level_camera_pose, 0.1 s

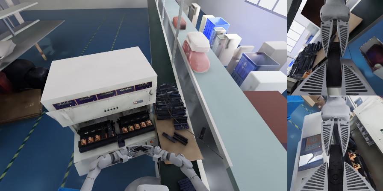R -23 1226 491, -83 36 42, -1 -77 64, 36. L -81 1228 492, 82 37 44, 1 76 -64, 37. Camera 1322, -2 72 69, 100 2 0
R494807373417536542499423564036 L480807373582537544501576436037

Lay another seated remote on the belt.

R496806373417536542499424564000 L479806372582537544501577436056
